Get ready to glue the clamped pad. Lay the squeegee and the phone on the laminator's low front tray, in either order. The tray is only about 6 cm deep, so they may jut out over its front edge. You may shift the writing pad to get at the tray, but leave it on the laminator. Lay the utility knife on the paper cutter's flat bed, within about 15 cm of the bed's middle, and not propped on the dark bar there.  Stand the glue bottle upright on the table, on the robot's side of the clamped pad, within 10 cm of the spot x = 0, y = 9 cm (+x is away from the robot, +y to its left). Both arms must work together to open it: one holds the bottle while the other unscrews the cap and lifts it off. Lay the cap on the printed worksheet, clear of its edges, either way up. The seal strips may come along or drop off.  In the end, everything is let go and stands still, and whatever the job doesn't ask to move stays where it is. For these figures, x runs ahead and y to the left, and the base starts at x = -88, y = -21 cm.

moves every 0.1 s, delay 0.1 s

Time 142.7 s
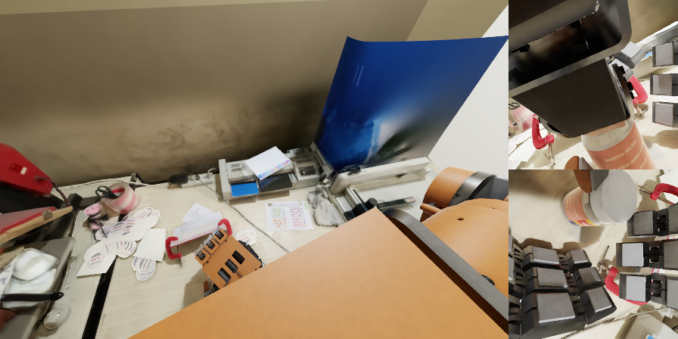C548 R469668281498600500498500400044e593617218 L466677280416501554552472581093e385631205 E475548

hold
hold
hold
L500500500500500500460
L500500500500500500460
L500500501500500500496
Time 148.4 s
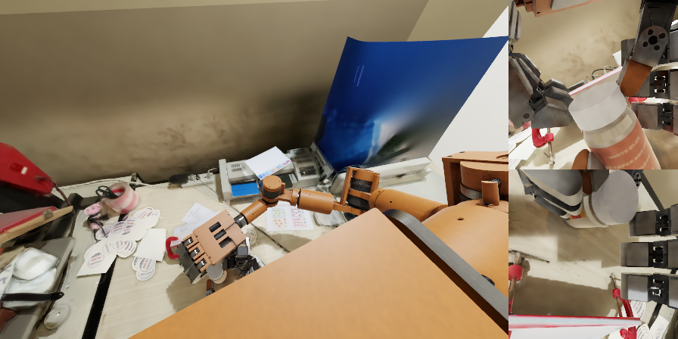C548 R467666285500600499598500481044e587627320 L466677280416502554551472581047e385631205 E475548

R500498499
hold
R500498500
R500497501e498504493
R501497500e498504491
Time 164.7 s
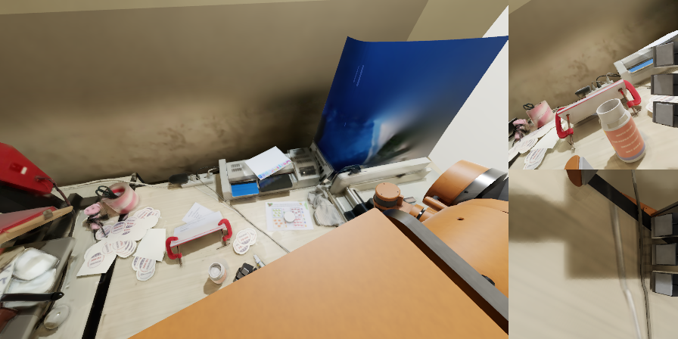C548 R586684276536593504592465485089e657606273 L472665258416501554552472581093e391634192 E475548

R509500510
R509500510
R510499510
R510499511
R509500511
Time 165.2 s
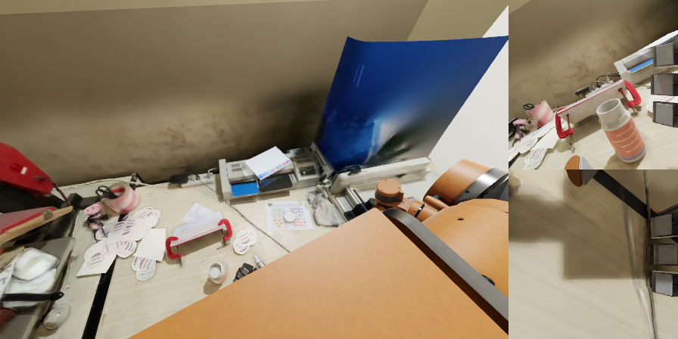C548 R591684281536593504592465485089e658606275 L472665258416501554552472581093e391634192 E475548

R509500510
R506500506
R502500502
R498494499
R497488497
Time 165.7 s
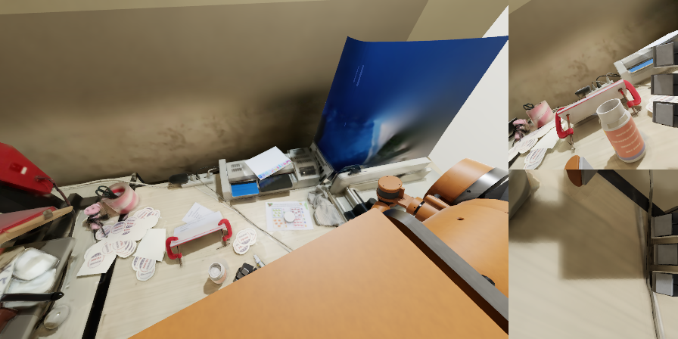C548 R593683284537593504592464485089e658605277 L472665258416501554552472581093e391634192 E475548

R493478494500499501500
R489471493500499502500
R478470495498498507500
R469471497495497511500
R462472499494497514500
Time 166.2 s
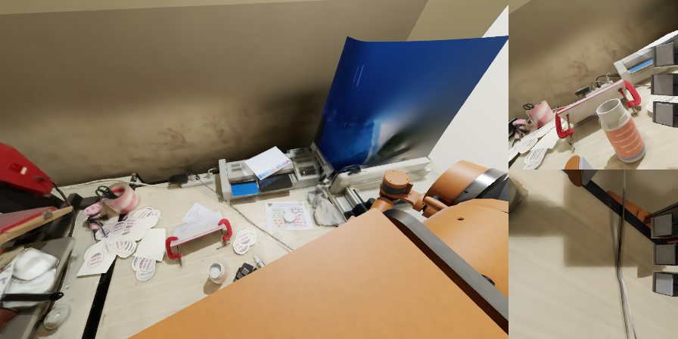C548 R585670281529596502595471488089e659603277 L472665258416501554552472581093e391634192 E475548

R459472500494497515500
R476484500497498508500
R492495500
hold
hold
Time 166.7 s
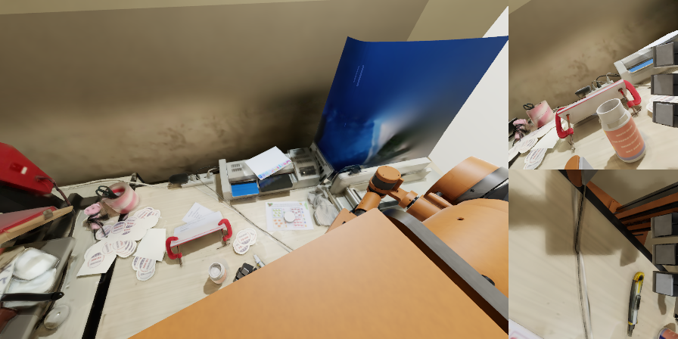C548 R574662281516599498598484492089e654610279 L472665258416501554552472581093e389633191 E475548

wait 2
L496502489499501500500e493498496
L483507462495503500500e475493487
L468510432489506499500e455485478
L456509413484506499500e443476473
L451502411482505499500e443470473
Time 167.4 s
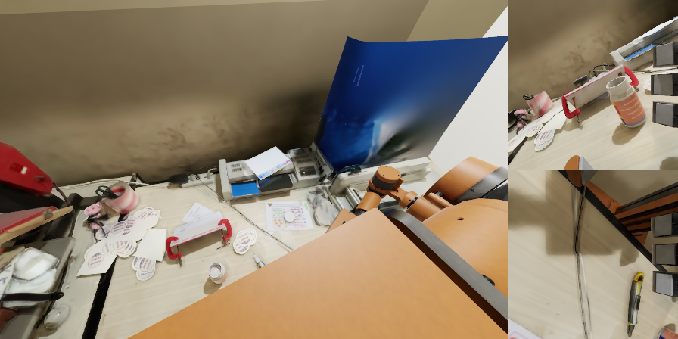C548 R574662281516599498598484492089e654610279 L461668233420510559557483580092e377629186 E475548

L456496424483503499500e452469477
L471494452488501500500e470478486
L488497481495500500500e488491494
L497499497
hold
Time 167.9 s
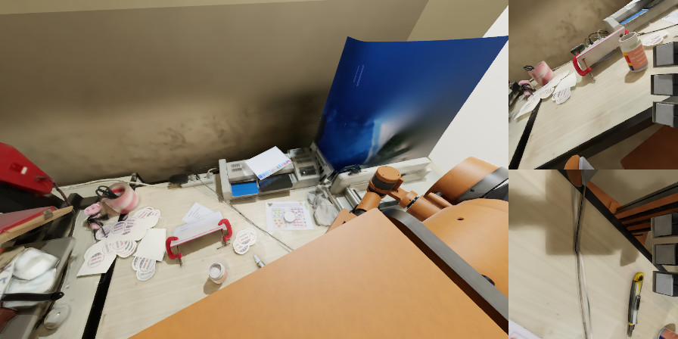C548 R574662281516599498598484492089e652612280 L448666211421521558559496581093e361619178 E475548

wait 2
R489504502499501502500e492509502
R458514504497503505500e472529505
R421522504496503507500e446547512
R395522502496500508500e426553521
R387515498497496508500e416546527
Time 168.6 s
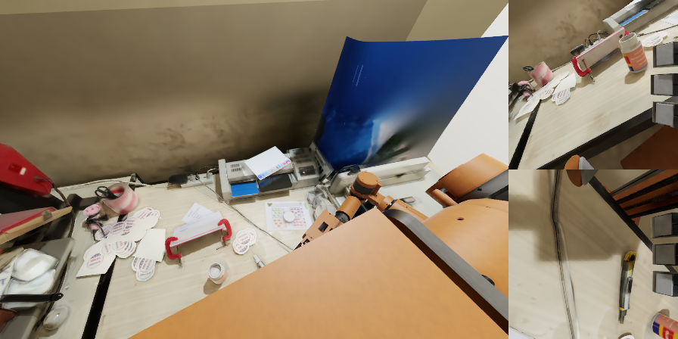C548 R546670282508599492599491490089e637623284 L448666211421521558559496581093e361619178 E475548

R402506494499494506500e423531526
R436500494501495504500e448516518
R474499497501497502500e478505508
R495500500
hold
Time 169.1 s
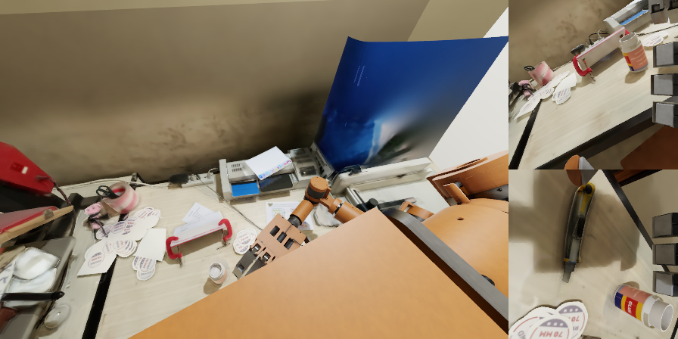C548 R518671280502600492600498497089e612634291 L448666211421521558559496581093e361619178 E475548

hold
hold
R499506501500500500464
R498512503500501500464
R498514504500501499507
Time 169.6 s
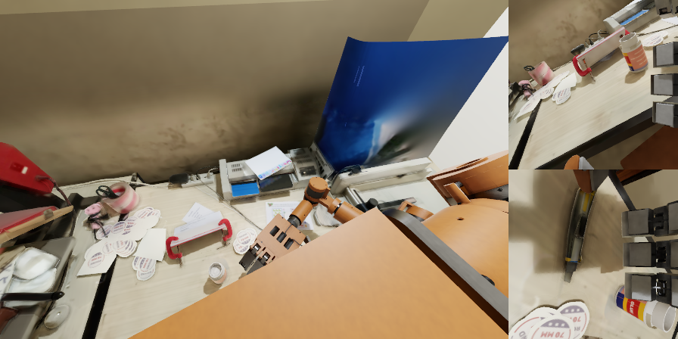C548 R519675282503600492600497496054e612635292 L448666211421521558559496581093e361619178 E475548

R498513503
R498512503
R498511502
R498509502
R499509502
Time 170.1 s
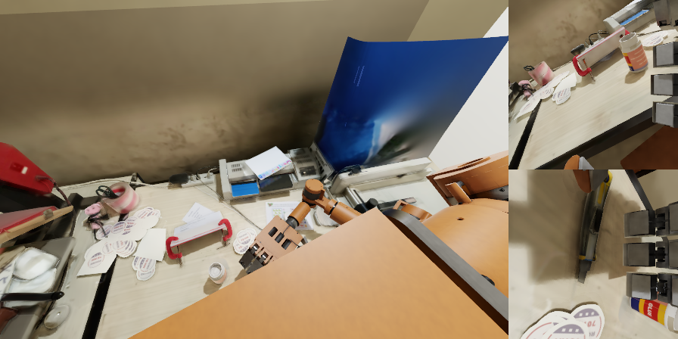C548 R517680283503600492600496495052e609635293 L448666211421521558559496581093e361619178 E475548

R500508501
R500507501
R499507500
R499506500
R500505500
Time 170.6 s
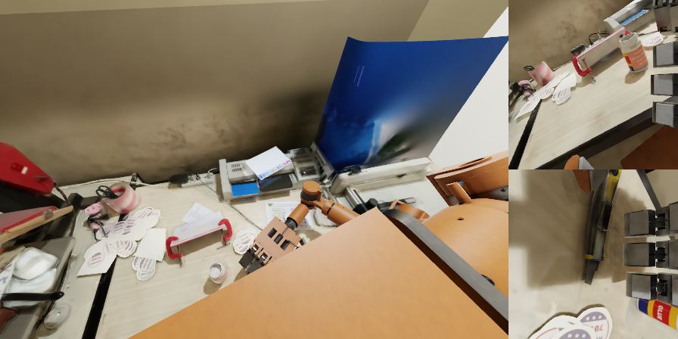C548 R517684283503600492600496495052e607635294 L448666211421521558559496581093e361619178 E475548

R500505501
R500505501
R500504501
R500503500
R500503500
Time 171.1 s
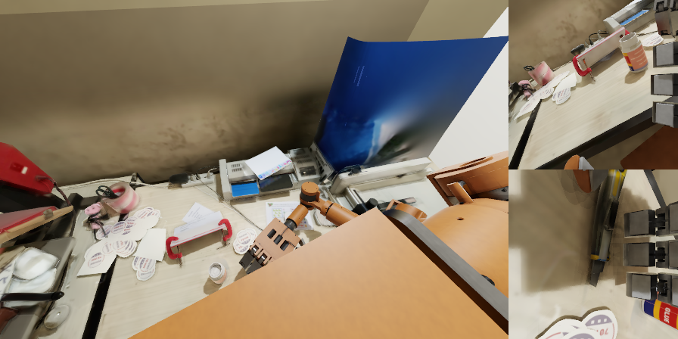C548 R517686284503600492600496495052e606635294 L448666211421521558559496581093e361619178 E475548

R499503500
R499503500
R500503500
R500503500
R500502500
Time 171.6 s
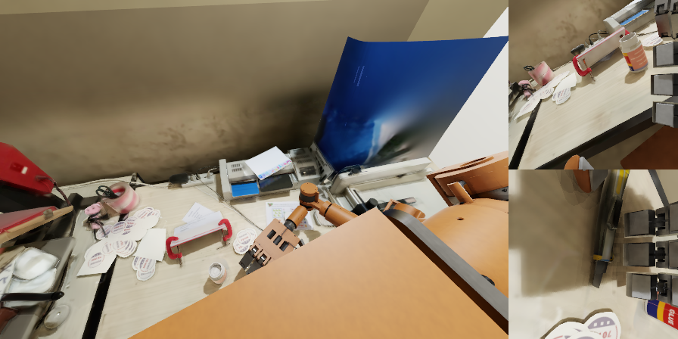C548 R517688284503600492600496495052e606635294 L448666211421521558559496581093e361619178 E475548

R500502501
R500503501
R500503500
R500503500
R500503500
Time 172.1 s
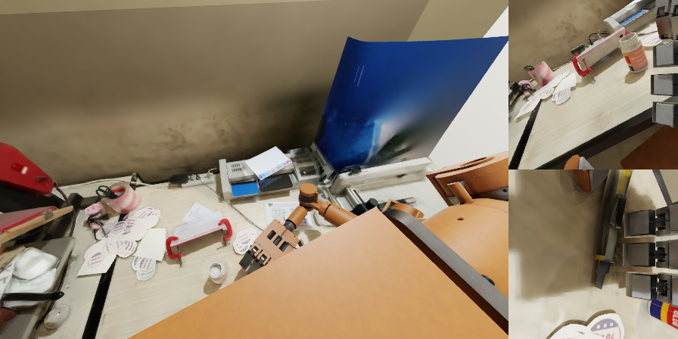C548 R517689284503600492600496495052e605636294 L448666211421521558559496581093e361619178 E475548

hold
hold
hold
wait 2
R499501500500500500470
R498502499500500500470
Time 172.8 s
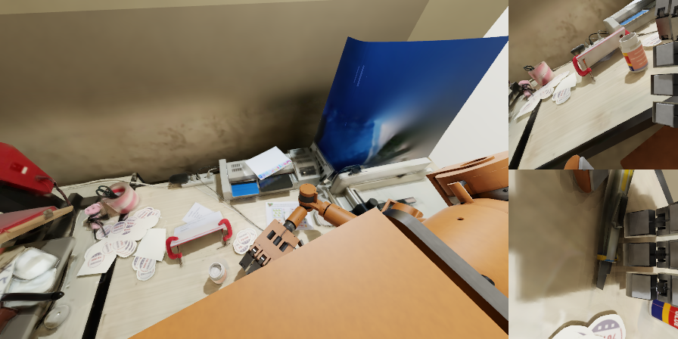C548 R517690284503600492600496496021e605636295 L448666211421521558559496581093e361619178 E475548

hold
hold
R500493501
R500486500
R503473501500502500500
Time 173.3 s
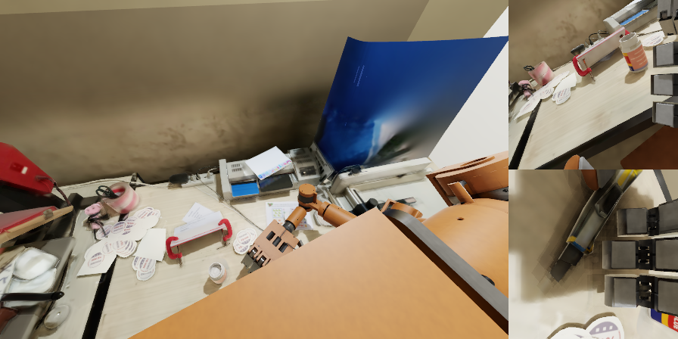C548 R516687283503600492600497497022e608635293 L448666211421521558559496581093e361619178 E475548

R505463502500503500500
R516457506500510501500
R526454509500516500500
R520474505500510499500
R507494501
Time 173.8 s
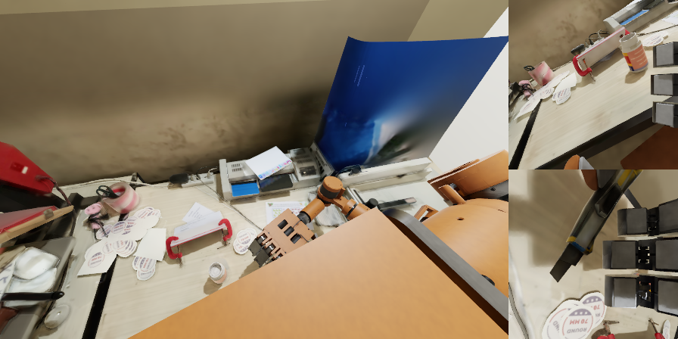C548 R524668286502600491598496480022e622632287 L448666212422521558559496581093e361619178 E475548

hold
hold
hold
R500499499499501501500e501500498
R500496498498503502500e503499492
R502491497496505503500e506499486
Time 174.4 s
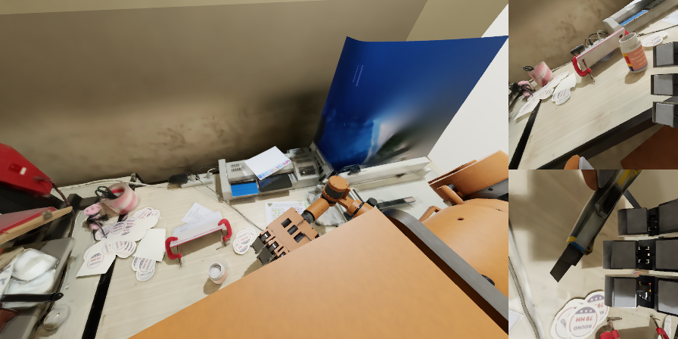C548 R524668285502599490598496479022e625631283 L448666211421521558559496581093e361619178 E475548

R504487496494508504500e509497479
R506484496492511506500e512495472
R509482498490513506500e515492467
R513481501490515506500e517489463
R519480505490518506500e519484458
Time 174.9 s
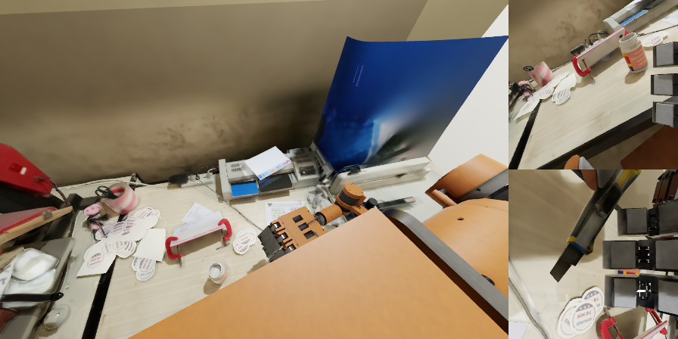C548 R528659284488597477591502460022e632627269 L448666211421521558559496581093e361619178 E475548

R526479509490520505500e521479455
R532480513490521504500e522474455
R539481516492523503500e522469455
R547483519493524501500e523462455
R554483520494523498500e522457458
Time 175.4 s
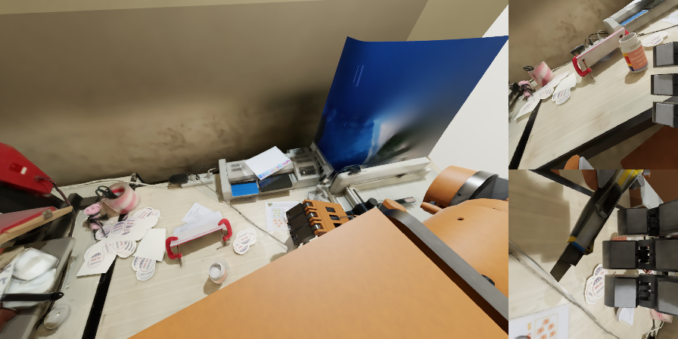C548 R545649292470591471568499427022e642613247 L448666211421521558559496581093e361619178 E475548

R559483521495523496500e521453462
R563482521497522495500e520449466
R566480520499521493500e518446471
R566478520500519492500e516444476
R564476518500516491500e514444482
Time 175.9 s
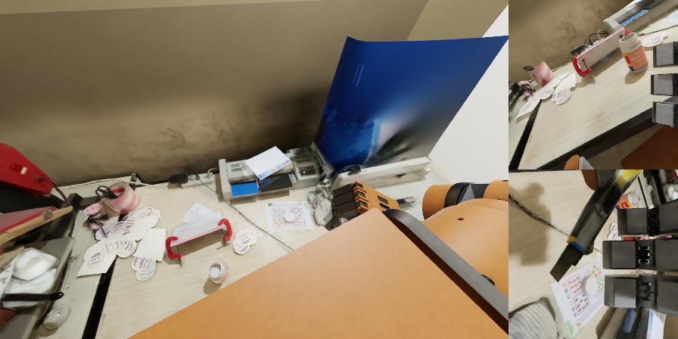C548 R578639303470593480535491407022e651587231 L448666211421521558559496581093e361619178 E475548

R561474517501514490500e512445487
R556473517502512490500e509446491
R550472516503510490500e507449495
R542472515503508490500e505453498
R535475513502506491500e504459501
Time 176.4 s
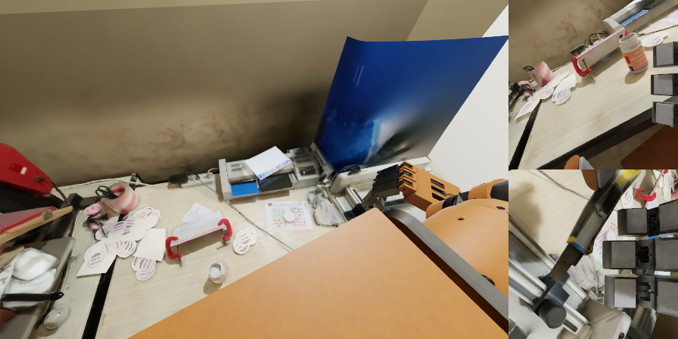C548 R605625312485598489513491401022e656562226 L448666211421521558559496581093e361619178 E475548

R528478512502504493500e503465503
R521482510502503494500e502472504
R514486507501502496500e500480502
R508492504e500488501
R503497502e500495501
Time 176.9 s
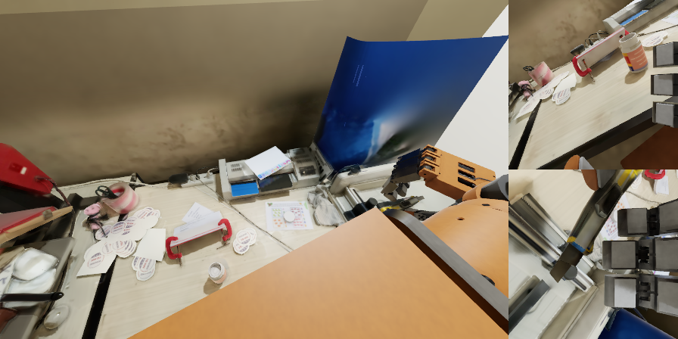C548 R615616317493599492508493401022e657549227 L448666211421521558559496581093e361619178 E475548

hold
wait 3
R507502508501504499500e499502498
R525507526504513499500e499512498
R549513548507523499500e500525498
R575520562508533500500e500538500
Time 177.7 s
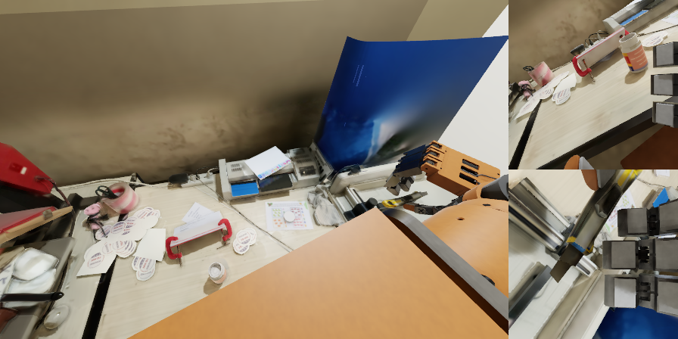C548 R626619327494600499490498401022e657555228 L448666211421521558559496581093e361619178 E475548

R597528563508540501500e498546502
R612539554505543501500e497551505
R616550538501544502500e495552509
R611560520497542503500e493550512
R596565504495537505500e493546515
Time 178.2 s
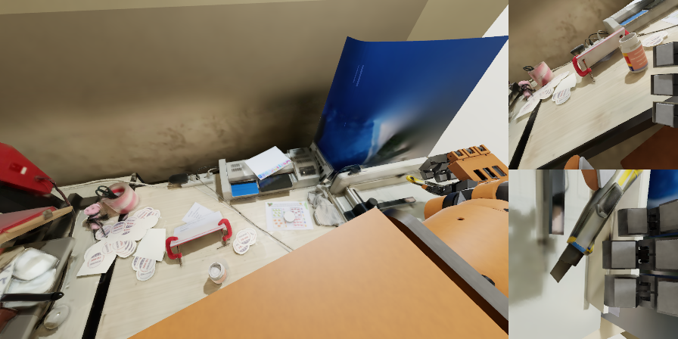C548 R683642350497600508423503436022e655577230 L448666211421521558559496581093e361619178 E475548

R575563494494531505500e493539515
R551552491494523505500e494529513
R527532494496513504500e496517508
R510512498499505502500e498507504
R502501500
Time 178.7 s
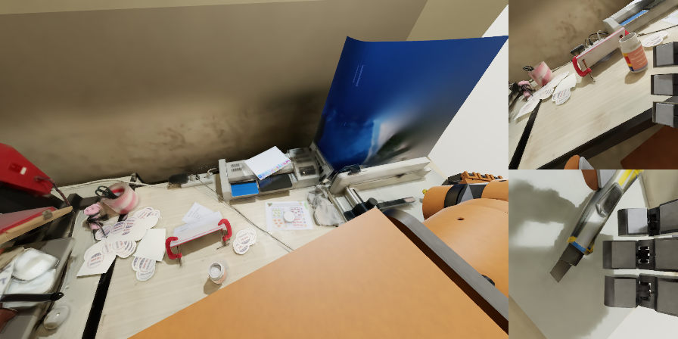C548 R707665346492600500406493467022e653591235 L448666211421521558559496581093e361619178 E475548

hold
hold
hold
R499506500
R497510501
R497510501
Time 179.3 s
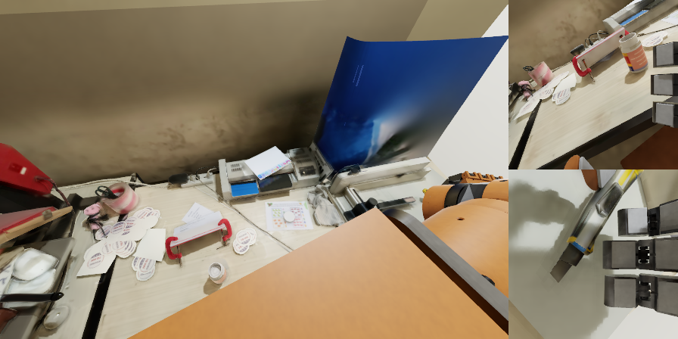C548 R706666347492600502406493467022e652592236 L448666211421521558559496581093e361619178 E475548

R498510500
R498509500
R498508501
R499506501
R499506500
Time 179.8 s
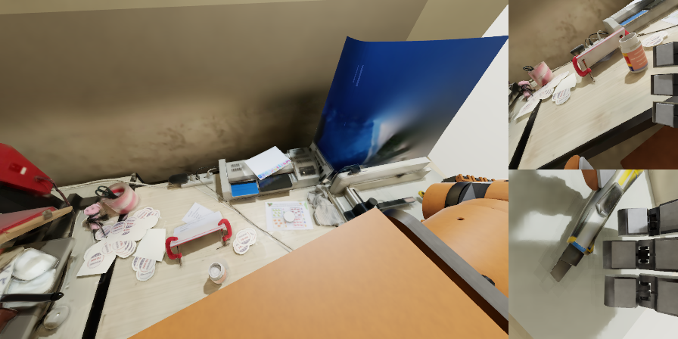C548 R705670347492600502406493467022e652596237 L448666211421521558559496581093e361619178 E475548

R498506500
R498505501
R499505501
R499505500
R499504500
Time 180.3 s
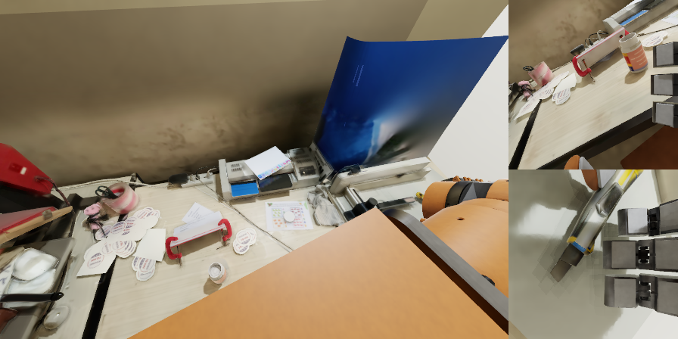C548 R705673347492600502406493467022e651597239 L448666211421521558559496581093e361619178 E475548

R499503500
R499503500
R499503500
R499503500499499500500
R500503501
